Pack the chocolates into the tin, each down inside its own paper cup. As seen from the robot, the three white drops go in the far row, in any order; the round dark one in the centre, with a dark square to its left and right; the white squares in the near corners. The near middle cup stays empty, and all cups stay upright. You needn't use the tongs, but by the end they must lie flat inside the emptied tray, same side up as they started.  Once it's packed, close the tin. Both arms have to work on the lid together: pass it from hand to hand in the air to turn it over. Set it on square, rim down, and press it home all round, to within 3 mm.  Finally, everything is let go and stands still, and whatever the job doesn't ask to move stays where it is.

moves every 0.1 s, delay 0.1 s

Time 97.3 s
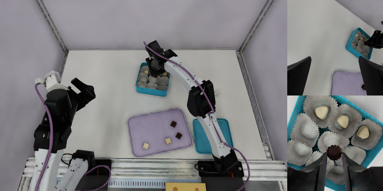C560 R509724416485586548594497534027 L434665352491537592585454527086

R492491501500498504490
R492492500500498504490
R493493499500498504490
R493493499500498504490
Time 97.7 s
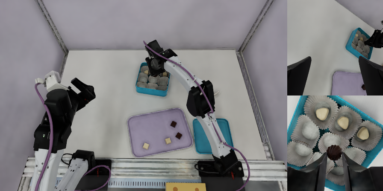C560 R509723417485586549594497534027 L434665352491537592585454527086

R493493499500498504490
R493493499500498504490
R493493499500498504490
R493493499500498504490
R494494499500498504490
R495494500500498503490
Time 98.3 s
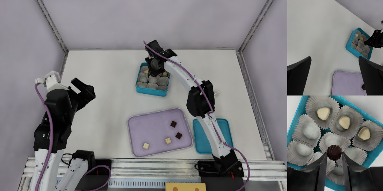C560 R508723416484586548594498535027 L434665352491537592585454527086

R496494501
R498493501
R498493502
R499494502
